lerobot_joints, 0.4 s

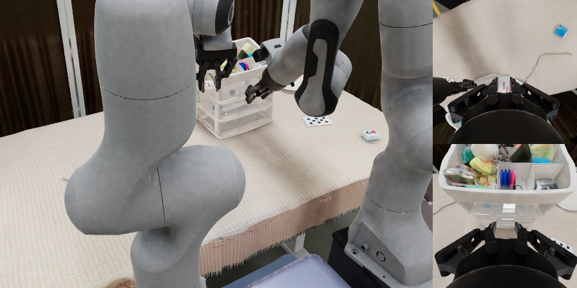R joints -121 -16 117 -158 -38 211 -12, 507 -202 139, 62 10 -78, 15 -99 0, 46. L joints -9 -6 -23 -136 2 141 114, 451 -24 241, 19 -4 -98, 23 97 1, 29. Camera -454 363 734, 75 -34 -57, -41 -91 0
{"right_j1.pos": -121.4, "right_j2.pos": -16.1, "right_j3.pos": 116.9, "right_j4.pos": -157.5, "right_j5.pos": -38.3, "right_j6.pos": 211.5, "right_j7.pos": -11.7, "right_grip.pos": 54, "left_j1.pos": -9.4, "left_j2.pos": -6.3, "left_j3.pos": -22.5, "left_j4.pos": -136.1, "left_j5.pos": 2.2, "left_j6.pos": 140.5, "left_j7.pos": 114.5, "left_grip.pos": 34}

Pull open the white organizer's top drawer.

{"right_j1.pos": -121.5, "right_j2.pos": -16.6, "right_j3.pos": 117.3, "right_j4.pos": -157.3, "right_j5.pos": -37.0, "right_j6.pos": 212.1, "right_j7.pos": -12.1, "right_grip.pos": 54, "left_j1.pos": -9.4, "left_j2.pos": -5.8, "left_j3.pos": -22.6, "left_j4.pos": -135.7, "left_j5.pos": 2.3, "left_j6.pos": 140.6, "left_j7.pos": 114.4, "left_grip.pos": 33}
